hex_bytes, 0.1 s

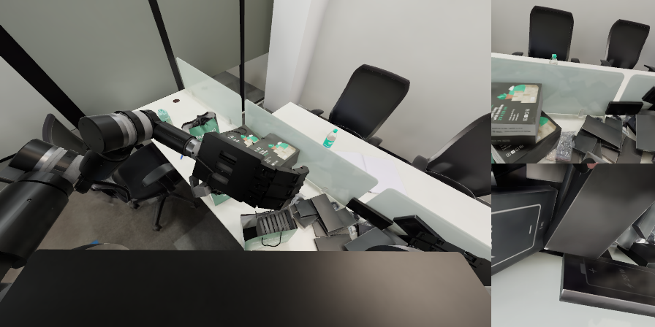R 725 735 33, -65 76 -1, 3 4 100, 102, tips -36 86 165, 27 195 215, 24 223 192, 24 241 161. L 26 407 246, 27 90 -34, -96 21 -19, 103, tips -30 -93 163, 21 -203 203, 16 -228 178, 16 -245 146. Base. Camera 947, 0 81 59, 100 0 0

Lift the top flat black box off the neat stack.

7F480780F80080080020280080080080080080080080080080080080080080080080080080029E800800800800800800800800800800800800800800800
